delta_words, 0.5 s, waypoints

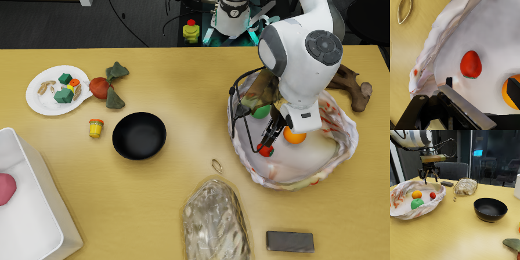R 223 686 348, -1 100 0, 56 1 83, 68. Camera 818, 0 88 47, 100 0 0

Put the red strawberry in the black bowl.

R right 4 down 83 ccw 3 tipright 1 open 1
